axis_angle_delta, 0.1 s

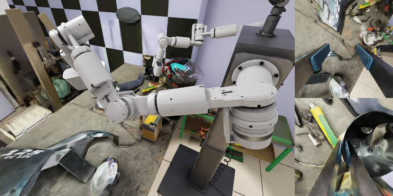R 583 -174 73, 23 0 -97, 59 -80 14, 7. L 558 370 282, 8 -42 -91, -79 -58 20, 60. Camera 87 747 696, 41 -67 -62, -86 -51 0

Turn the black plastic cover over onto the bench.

right position: 0.0 0.0 4.4; rotation: 0.06 -0.31 -0.95 0.4; gripper: 0.0
left position: -0.8 -4.0 0.8; rotation: -0.49 0.65 0.58 11.2; gripper: 6.0
